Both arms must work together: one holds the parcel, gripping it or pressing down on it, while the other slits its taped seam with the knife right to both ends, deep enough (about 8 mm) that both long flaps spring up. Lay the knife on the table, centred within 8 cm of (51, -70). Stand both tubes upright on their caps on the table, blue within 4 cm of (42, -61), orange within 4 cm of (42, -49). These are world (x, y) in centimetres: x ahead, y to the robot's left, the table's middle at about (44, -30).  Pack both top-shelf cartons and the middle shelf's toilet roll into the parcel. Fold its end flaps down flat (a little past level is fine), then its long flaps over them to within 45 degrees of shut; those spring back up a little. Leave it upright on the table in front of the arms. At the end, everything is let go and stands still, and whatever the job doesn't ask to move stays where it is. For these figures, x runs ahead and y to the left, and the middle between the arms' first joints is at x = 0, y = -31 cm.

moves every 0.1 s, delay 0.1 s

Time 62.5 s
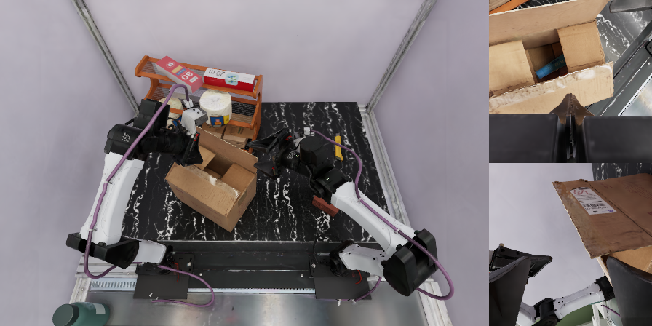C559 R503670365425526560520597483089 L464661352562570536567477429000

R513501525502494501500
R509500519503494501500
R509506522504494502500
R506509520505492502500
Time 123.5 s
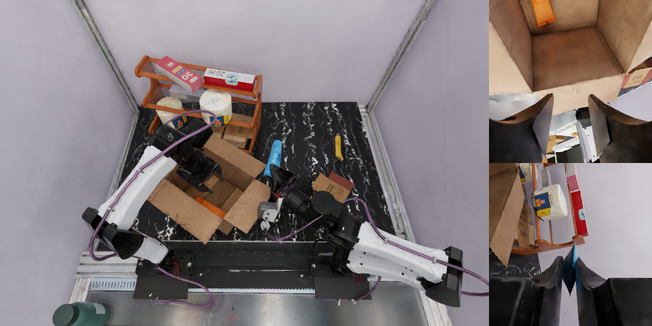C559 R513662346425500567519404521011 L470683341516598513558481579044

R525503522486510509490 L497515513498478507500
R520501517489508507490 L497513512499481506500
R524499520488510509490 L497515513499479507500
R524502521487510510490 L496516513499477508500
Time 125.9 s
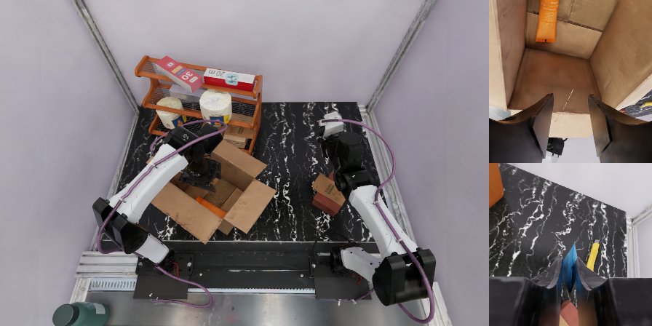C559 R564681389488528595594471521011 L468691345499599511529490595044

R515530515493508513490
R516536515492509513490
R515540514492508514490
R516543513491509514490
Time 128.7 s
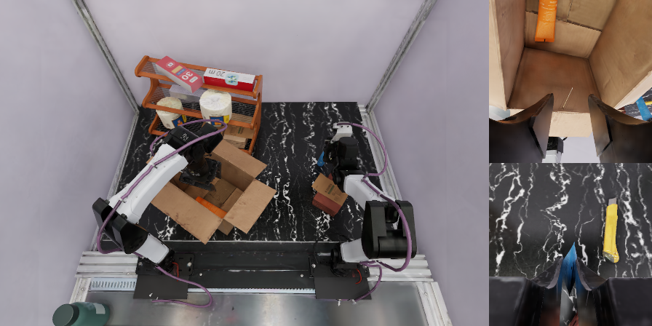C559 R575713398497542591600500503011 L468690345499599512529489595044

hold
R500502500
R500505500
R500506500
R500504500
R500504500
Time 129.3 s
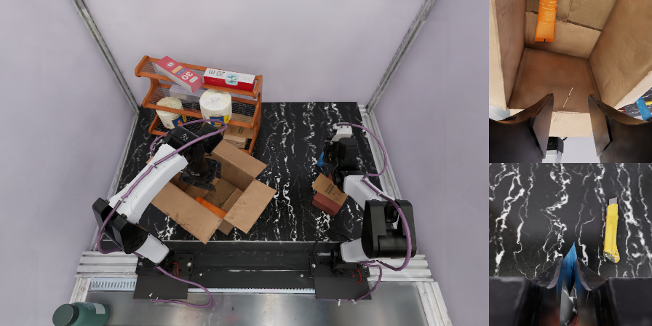C559 R575713398497541591600500503011 L468690345499599512529489595044

R500504499
R500504499
R500504499
R500504499
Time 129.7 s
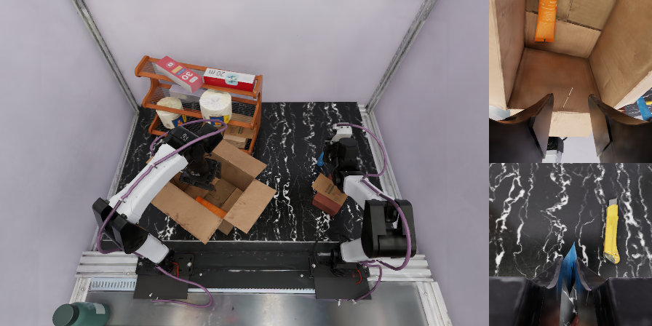C559 R575713398497541591600500503011 L468690345499599512529489595044

R500504499
R500504498
R500504498
R500504498
R500504498
R500504498
R500504498
R500504498
R500503498
R500503498
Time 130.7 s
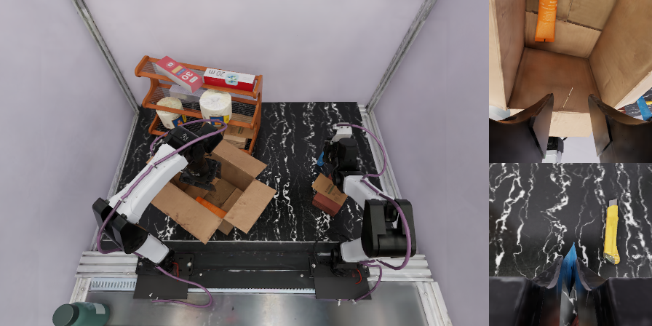C559 R575713398497541591600500503011 L468690345499599512529489595044

R500503498
R500503498
R500503498
R500503499
R500503499
R500503499
R500503498
R500503498
R500503499
R500503499498500500539 L497501496498507499500
R500503499498500500539 L494503492497514499500
R500503499499500499533 L494516492495515500500
R500493503 L494529492494512501500
R500477495506500500500 L495545494492507503500
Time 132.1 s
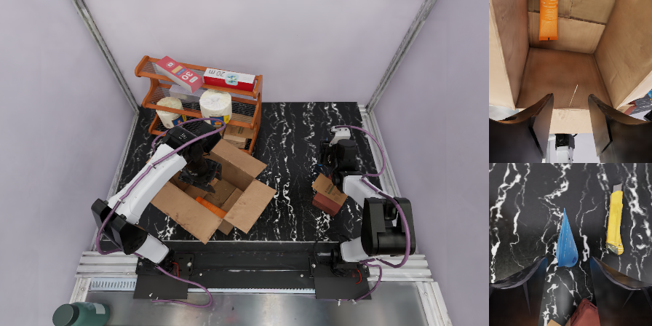C559 R575718396497547588600501503049 L468691344501599510539490592044

R501468485507500500500 L497553497491504504500
R501468484506500500500 L499541501494501503500
R499464478506499500500 L499542503495500503500
R499467474503498500500 L499546503494499504500
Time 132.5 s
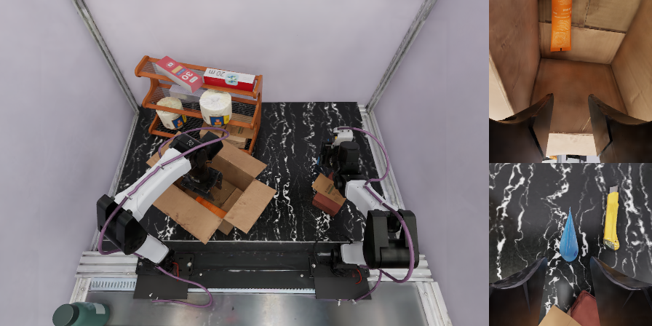C559 R575712392497544590600500503049 L467702342499600504543497590044

R499477475 L497543501494499504500
R495471476500494499500 L499541503496498502500
R491469478499490499500 L500536504499497500500
R487465477497486498500 L501536504500496498500
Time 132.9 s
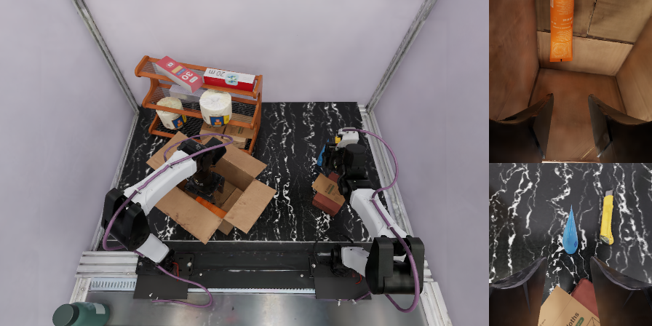C559 R574705383494544590600501506049 L468713343497600501544500590044

R485451479500484498500 L501536504500495498500
R483444480502483498500 L501535505500495497500
R482447478502482498500 L501535505500494497500
R486463483500486499500 L500528504500494498500
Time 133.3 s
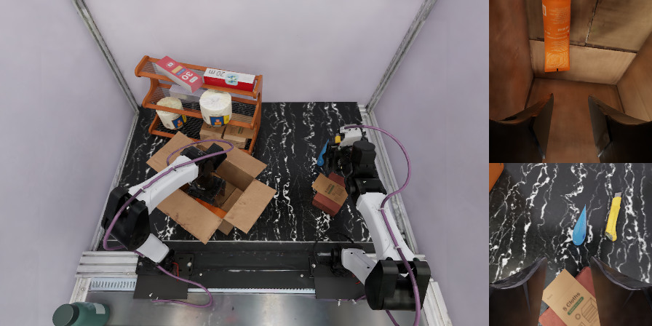C559 R571694378484545588598500517049 L468720343499600501543499590044

R485465481500485499500 L499528503498495500500
R485463480500485499500 L498530502496495501500
R483454477502483499500 L496536500493495502500
R486457483504486499500 L494533497493495502500
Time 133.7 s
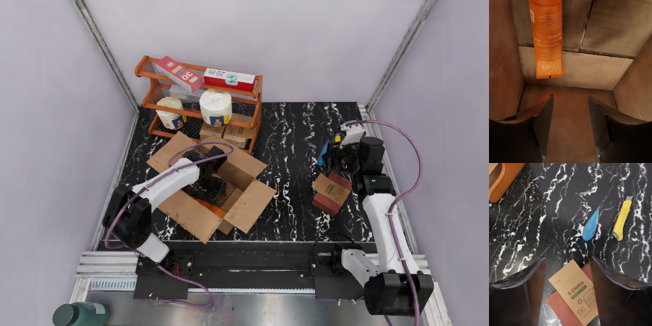C559 R568686373474548584596501529049 L469725345501600502542497591044

R485457481504485500500 L495526498495496502500
R484459479503485500500 L495519497496496501500
R482453476503483500500 L495518496496497502500
R485461482504486500500 L494518495495497502500
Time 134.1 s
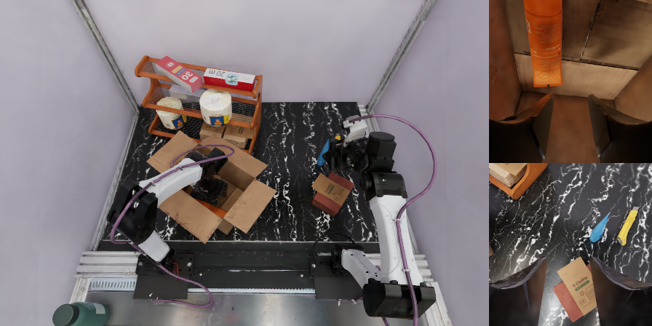C559 R564675368464546581592501540049 L469729346501600501541499591044

R485465482503486501500 L490518493494499504500
R487473483502487501500 L488517492494500506500
R487470483502488501500 L486516491495502507500
R487468484504489500500 L486515492495503507500
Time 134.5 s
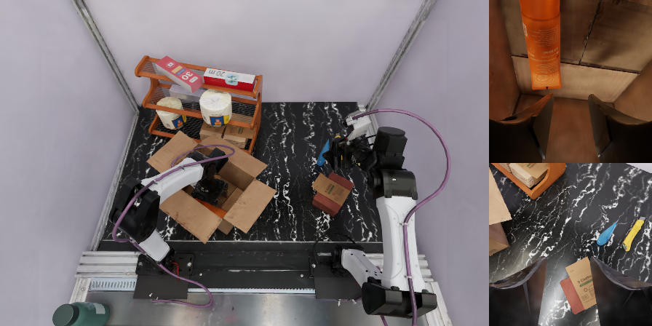C559 R561666363455545577587501550049 L469730346500600499541500591044

R488471486504490500500 L487513492496503507500
R490476488504491500500 L486513492496503507500
R492481491503492501500 L486512493496502507500
R494485494503494501500 L484513492496504509500
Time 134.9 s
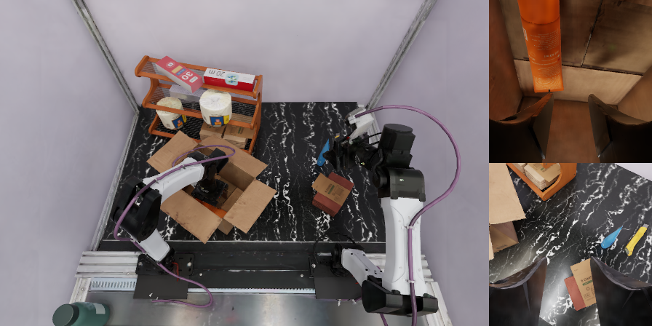C559 R559660360450544574583501556049 L469731346499600499543501590044

R496487496503496500500 L481514491495506510500
R496487498504496500500 L479514491495507512500
R496487499505497500500 L479513491495508512500
R496486499505497500500 L480511492495508512500
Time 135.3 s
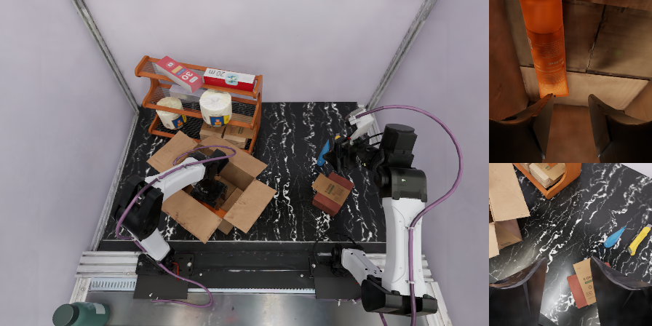C559 R558660358448545573582502557049 L467733345495600497548505588044

R497488499505498500500 L483509493496506510500
R498491500504498500500 L486507495497504508500
R499495500 L489505497498502506500
R499496501 L490505498498501506500
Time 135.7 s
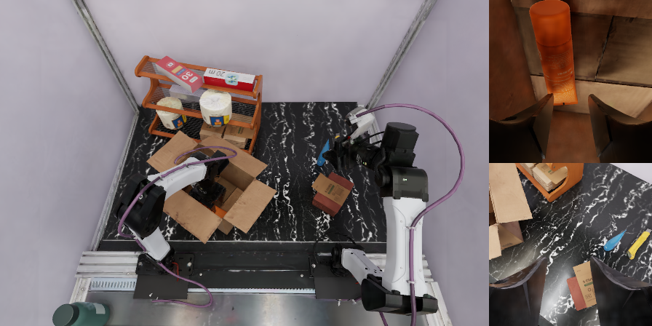C559 R558658358446543573581501559049 L465734344490599496552509585044

R500497501 L491505497498501506500
R501497501 L491504497498500505500
R501498501 L492504498498500504500
R501498501 L495502499499500503500
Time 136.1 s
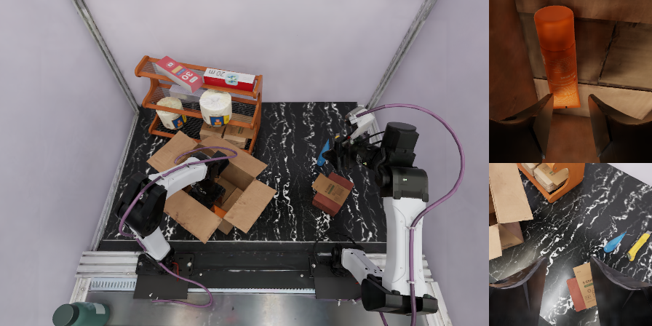C559 R557657359446542573580500560049 L463735343487599495552511584044

L497501499
hold
hold
hold
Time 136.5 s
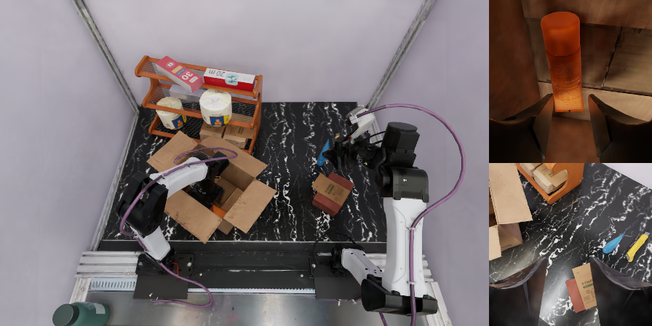C559 R557657359446541573580500559049 L462735343485599494553513584044

hold
L500505500
L498511500
L497517500
L495522499
L493523497
L493520497
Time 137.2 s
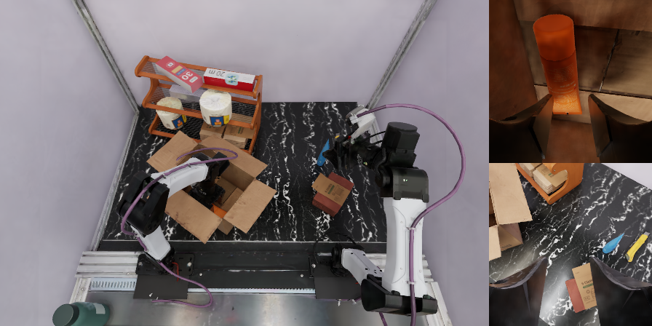C559 R558657359446541573580500559049 L462737343485599494553513584044

L495515500500499500460
L497511500501499499460
L497510499501499500466
L496510498500499500469
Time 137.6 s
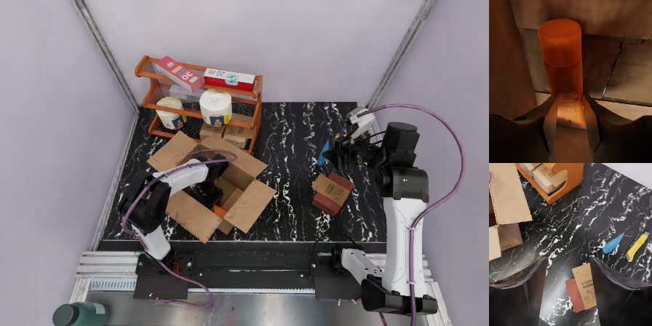C559 R558657359446541573580500559049 L462739343485599494553513584032

L496510497500499500469
L495509496499499500469
L495509496
L495509496
L495509496
L495509496
L497504497
L498498497
L501491497
L505483499500498499490
L512481501502491494490
L519479504503485489490
L521482504504482486490
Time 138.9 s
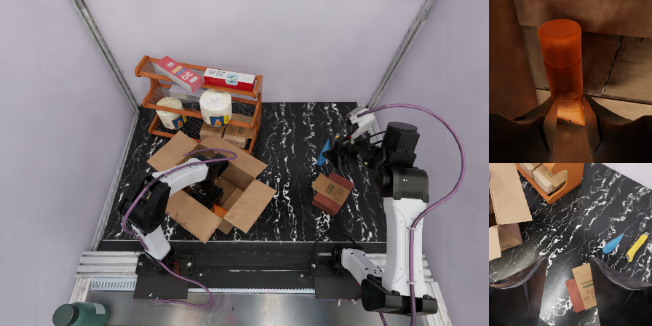C559 R558657359446541573580500559049 L462738343485599494551513585032

L523483503504483485490
L519487502503487488490
L513492500501491491490
R491502496503495495495 L509490497501494494490
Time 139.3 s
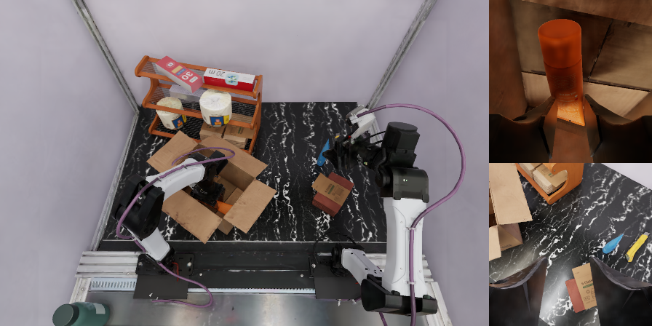C559 R558657359446541573580500559049 L466734345494600497542505591032

R483504492506489489495 L507485496502496494490
R476506490509484485500 L507472496504498494490
R473508488511482482500 L506461495505499494490
R475510488512483482500 L503454492502501497490
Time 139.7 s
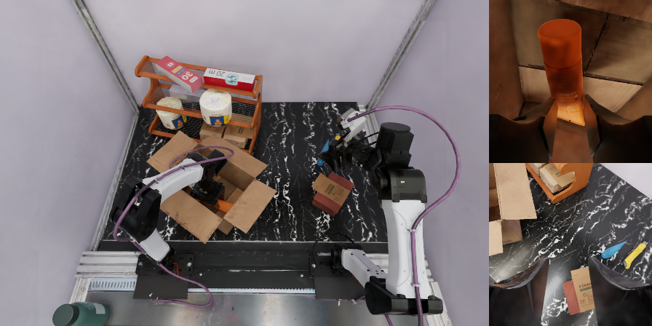C559 R552656357441542569573490568044 L466731345497600500540502592032

R477514490512483481500 L502450492499502500490
R478515492512483482500 L500450489497503502490
R478514493513483482500 L495453484495504503490
R477514493514483482500 L489456479494505505490
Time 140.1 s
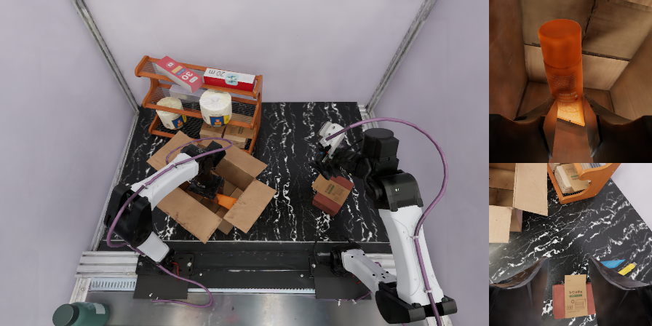C559 R544657352434543562555471578044 L467718346497600501540500592032

R476513492515483483500 L486456477494505505490
R477512493516483484500 L487452479497503500490
R478511494517484484500 L489448481500501496490
R486509498513489488500 L492459484501500495490
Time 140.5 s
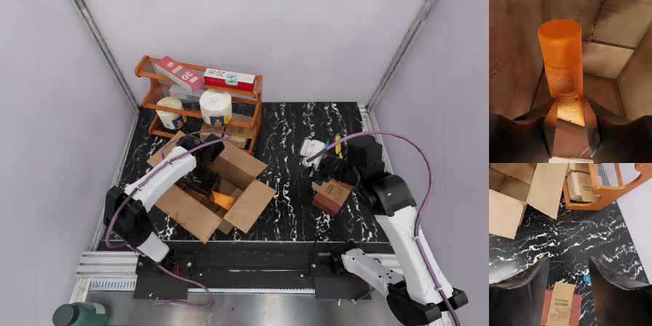C559 R535660348429545554533454582044 L465707343494600498543505590032

R485509497513490489500 L495456487503498491490
R484510497514489489500 L497455489503496488490
R484510496512490490500 L499461492503497488490
R482510495513489490500 L504464493506503487490
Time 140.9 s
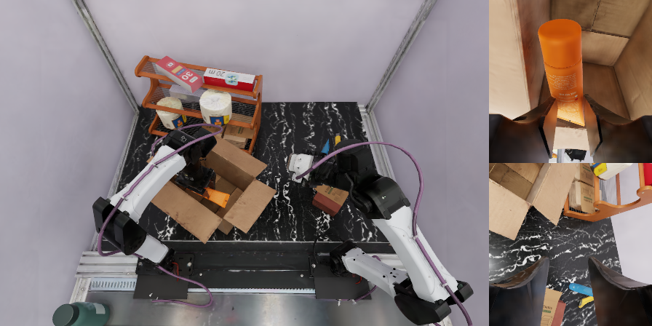C559 R528661346426546549514440579044 L462694341500600503540498591032

R480509496515488489500 L507470493507510487490
R475511493518485488500 L512474497506517488490
R473511492520484487500 L515474501506523488490
R473511493521485488500 L516476503507526489490
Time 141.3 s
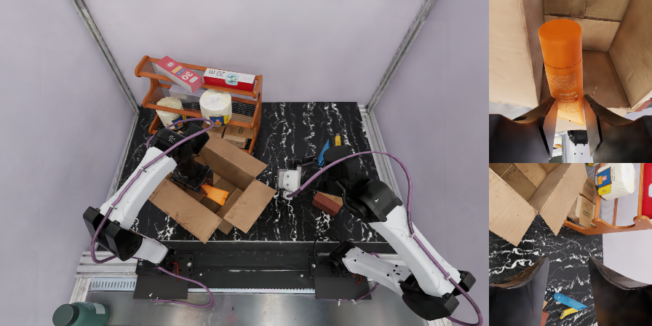C559 R522662343423547544499430572044 L463689340507600507548491587032

R473509493522485488500 L517480503507528490490
R472509493522486489500 L516483502508529491490
R471509494523486489500 L517482503509530490490
R470510494524487489500 L518481504511530490490
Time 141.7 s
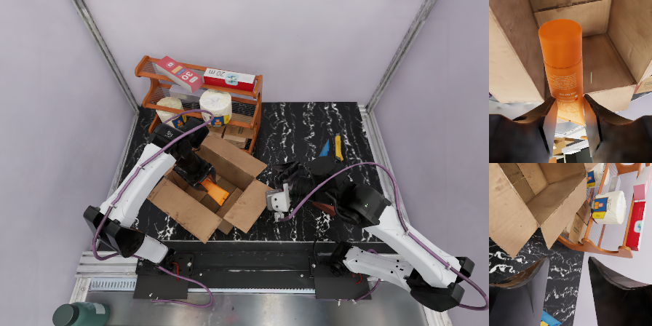C559 R514664338420546539480419555044 L465685341513599510567484573032

R469511494524487489500 L520480506512530489490
R468511493525488490500 L521480507513530489490
R468511493525488490500 L522480508514530489490
R467510492526489491500 L522480508515530489490
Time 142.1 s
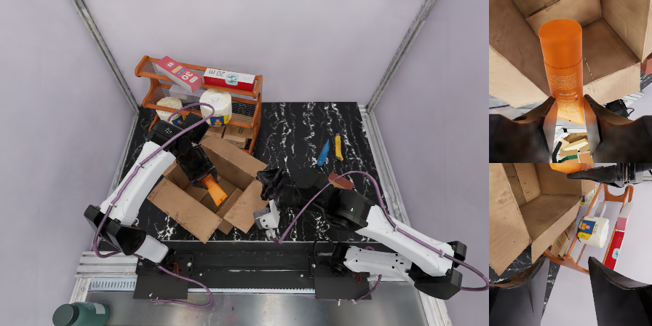C559 R503666335419547535464413532044 L467682342520597512582476552032

R467507492527489492500 L523479508515531489490
R466506491527490492500 L524479507516531489490
R466507491528490492500 L525478507516532489490
R467508493526492493500 L522482505513524490490
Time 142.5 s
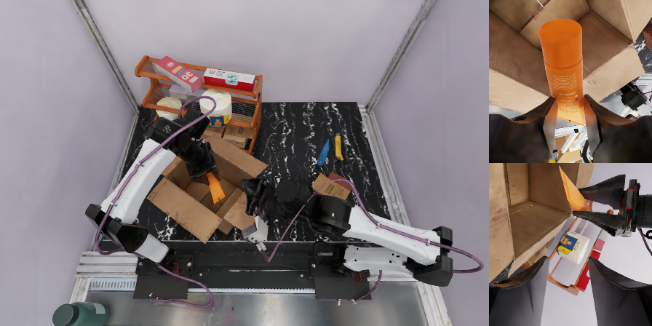C559 R493669331418546534453412506044 L470679344528595516591469527032

R468510496524494494500 L519484504509517491490
R479507499517497496500 L516487502507510492490
R481507504511499498500 L516488502505507492490
R484507507507501500500 L515488501504506492490
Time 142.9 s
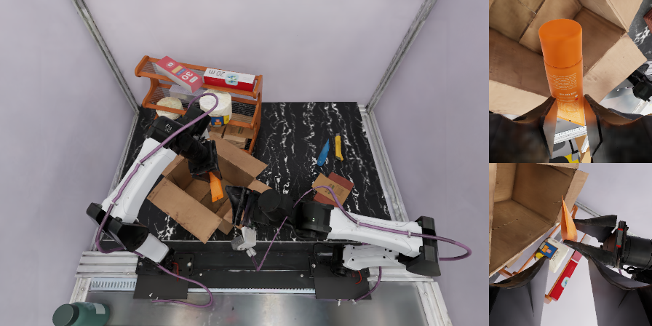C559 R483671329418544535448416485044 L472678345531593517593467513032

R484509507504501500500 L515488502504505492490
R488508506503502500500 L513489502504504493490
R491505506502502501500 L510493502503502495490
R493502506502502502500 L505496501502501497490
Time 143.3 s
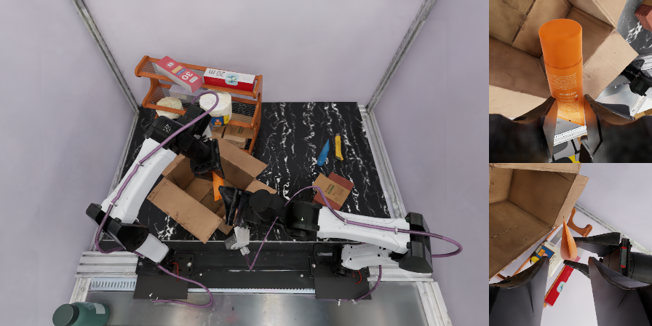C559 R479674330418545536447417482044 L474675345536591518592462508032

R493501506502502502500 L502498501
R492503506502502502500
R492502505
R492501506 L498500499
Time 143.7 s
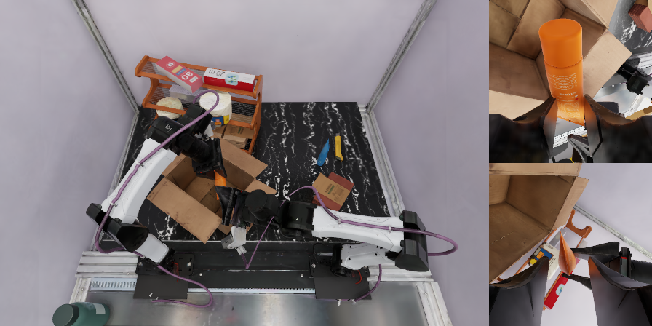C559 R476675331418544536447417481044 L476675346539590519591459507032

R493501505 L498500499
R496499505 L498500499
R498497504 L498500499
R500495503 L498500499
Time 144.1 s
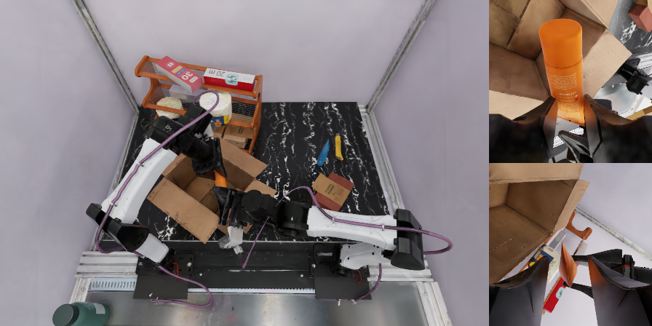C559 R474677331418544536447418481044 L476675346539590519591459507032

R500495503 L498500499
R500496503
R500496503
R501496503
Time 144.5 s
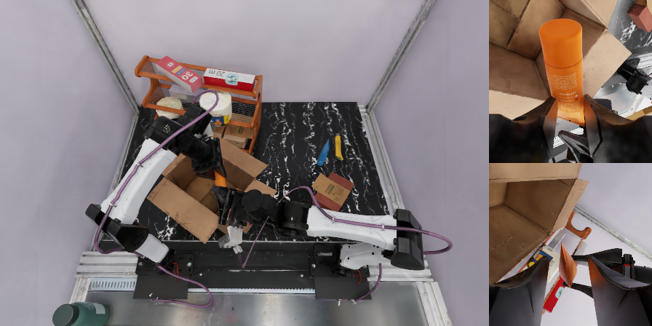C559 R474677332418544536448417481044 L476674346539590519591459507032

R501498502
R501499502 L499502500
hold
hold
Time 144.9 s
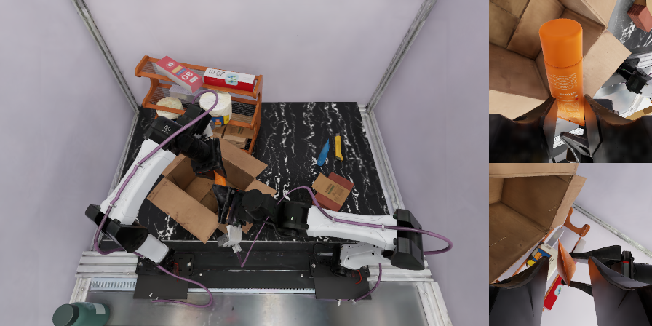C559 R474676332418542538448417480044 L476674346539590519591459506032

hold
hold
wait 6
R500502500499500499460
R500502500499500499460
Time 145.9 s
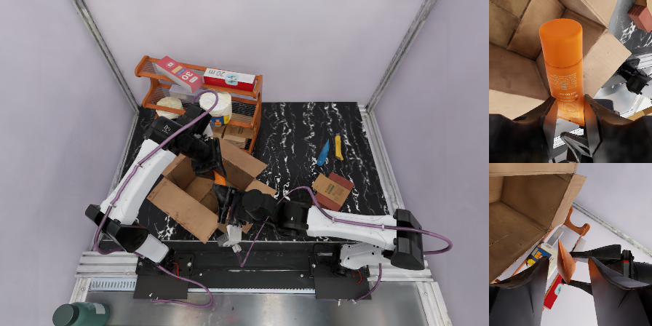C559 R474676332418542538448417480038 L476674346539590520591459507032

R499503501499500499469
R497497501501499502489
R497497501501499502489
R497497501501499502489
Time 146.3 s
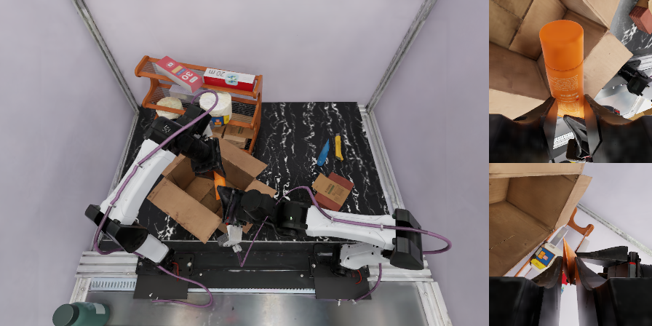C559 R474677333419544539446418482012 L475674346538590520591460507031

R497497501 L502500499499501499530
R497497501 L502500499499501499530
R497497501 L500495498500501498528
R497498500 L497490497501500498500
R498498500 L490477496505500497500
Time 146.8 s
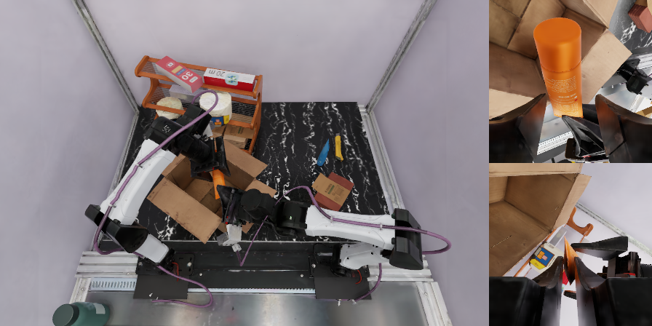C559 R474677333419543539447417482011 L476674345539590519591459507060

L485464493508500496500
L481462503510495493500
R500502500 L479466512510490490500
R510496495 L478479523508484488500
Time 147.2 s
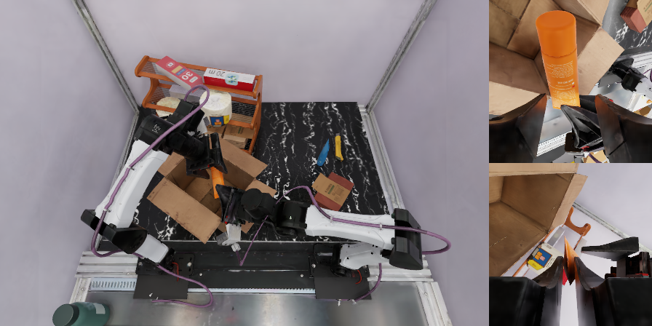C559 R473676333418542538448417481010 L472668345542588524589455508060

R519489491 L481488533507481486500
R528487494497503501490 L485493541507480484500
R536486498494506503490 L487494546508479483500
R536495508489510506490 L487491550510479481500
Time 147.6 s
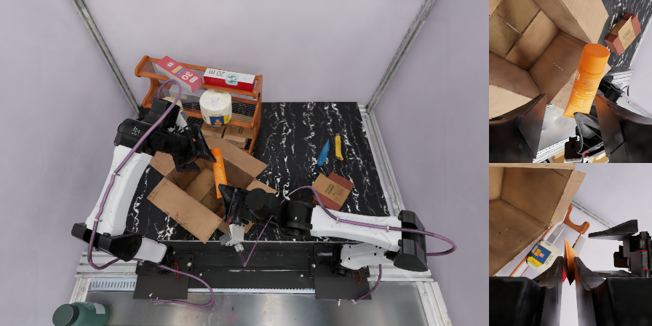C559 R478671332417540539451415481010 L464666354545581538579444524060

R534508516484514507491 L487489552511480481500
R525515516485512504491 L491487541511485484500
R522516516485512505490 L491485542512487484500
R521512515485512508491 L490485543512487484500
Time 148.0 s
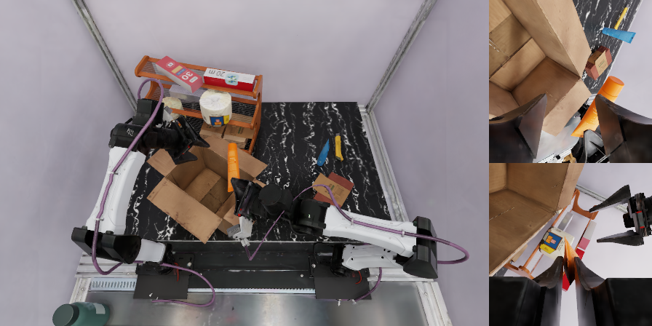C559 R485672337419539544454411494010 L459667365548573549567434533060

R520510513486512508491 L489486540512488485500
R521505515486512510491 L487485544512488485500
R519501514487512512491 L487485546513490485500
R519501515487512512491 L485484547514490485500
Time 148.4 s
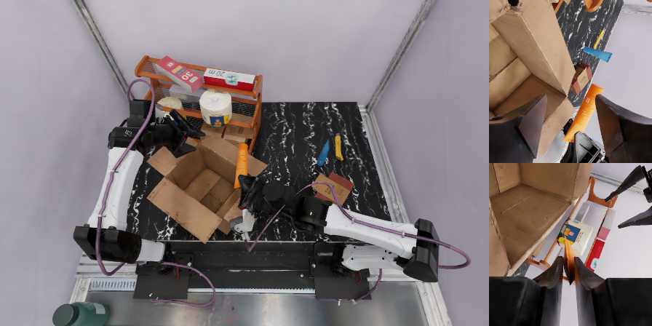C559 R490676342422541548459409510010 L455667375549563559554424536060

R519502514487513512491 L483486550513491485500
R517501513488512512491 L483489552513492485500
R517502513488512512491 L482489554513493484500
R514501509491509510491 L487490542511495488500
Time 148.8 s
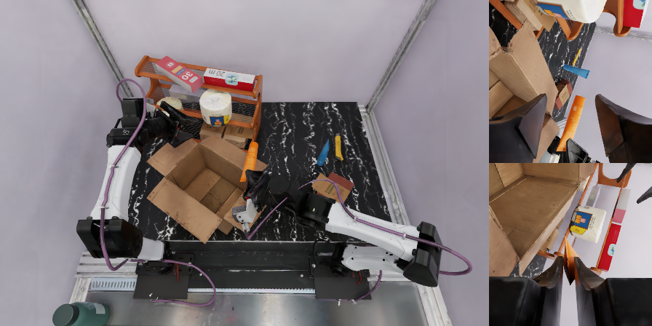C559 R495678348425540553468408524010 L449666387550551569540415534060

R514500509491509511491 L487488542512496488500
R513500508490509511491 L486486543513497488500
R516500511489511512491 L482487548514497487500
R513499509491509511491 L483491540511497489500
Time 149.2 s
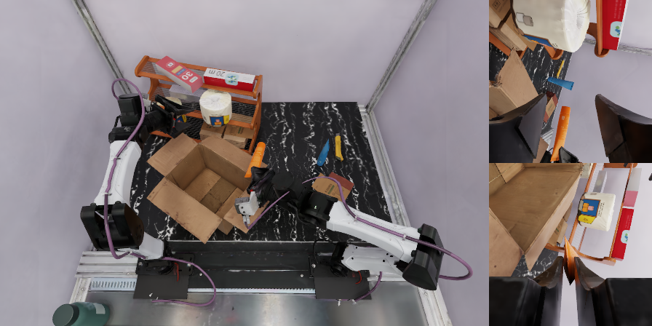C559 R500680352428539557478409534010 L445666399552540575528408529060

R512500508491509511491 L484491539511499490500
R513501508491509511491 L484487539512500490500
R515501511490510512491 L481486545513500489500
R512500509492509511491 L483484539512500491500
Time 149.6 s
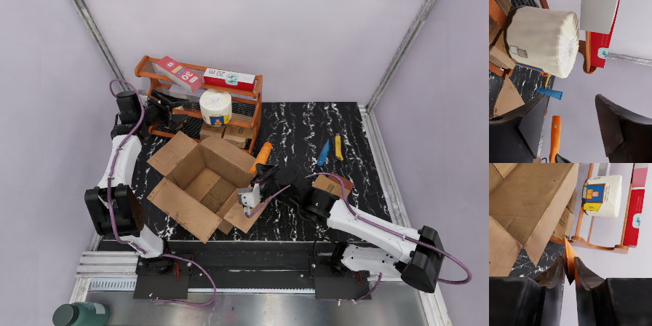C559 R503681356430538561488411543010 L441668410554531578518405525060

R512501508492509511491 L482476539514501492500
R511501508491509512491 L483467540517502492500
R514502511490511512491 L480465545519502492500
R513501509492509510491 L482472536516502493500
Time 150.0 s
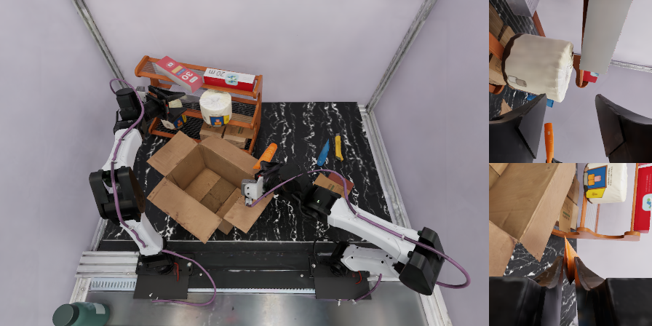C559 R507682360433538564500413550010 L436670422557522579509403520060

R514503511490511512491 L488477522512501496500
R516506514488513515491 L494476509509501498500
R521509519486516517491 L497471504510500500500
R522512521485518519491 L497473504509500500500
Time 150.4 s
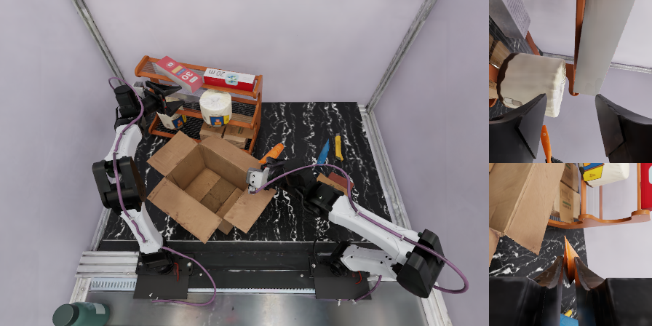C559 R512683365437536569515418556010 L433670428559515579504401516060

R520513521484518519491 L496477504508500501500
R519513520485517520491 L496479504507500501500
R519513521485517520491 L496482504507499501500
R519511521486517521491 L496491503504499500500
